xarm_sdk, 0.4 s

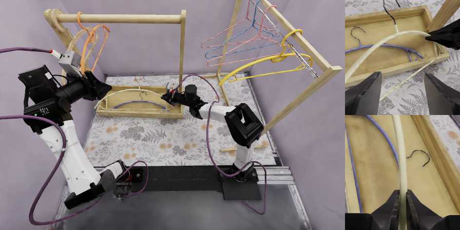R 395 94 186, 38 92 -8, 90 -35 25, 6. L 259 294 433, 86 -42 -29, -36 -91 22, 41. Camera -128 24 850, 52 2 -86, 0 -100 -2
right.set_servo_cartesian([395.1, 93.7, 186.1, 109.1, -74.9, 139.2])
right.set_gripper_position(59)
left.set_servo_cartesian([259.4, 294.2, 433.2, 143.0, -68.5, 13.1])
left.set_gripper_position(379)

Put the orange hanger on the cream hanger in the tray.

right.set_servo_cartesian([421.5, 122.2, 139.3, 157.7, -62.1, 83.6])
right.set_gripper_position(0)
left.set_servo_cartesian([270.7, 352.3, 465.8, 145.9, -85.4, 25.2])
left.set_gripper_position(385)
